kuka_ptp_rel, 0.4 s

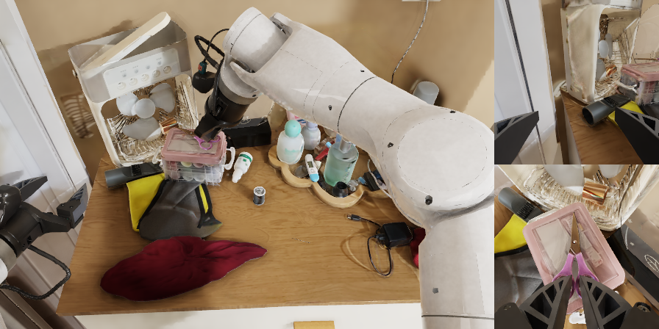R joints 17 -82 -25 -48 87 57 40, 571 44 107, 15 39 -91, 83 -55 -10, 9. L joints 94 -83 -124 -128 6 48 -54, 461 313 100, 93 -24 -28, -25 -97 -1, 90. Camera 31 -14 661, 65 -2 -76, -2 -100 1

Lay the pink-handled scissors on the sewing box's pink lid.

R: PTP_REL {A1 0.02, A2 -2.10, A3 -4.08, A4 2.26, A5 4.32, A6 -1.81, A7 0.19}
R: GRIP(0.0)
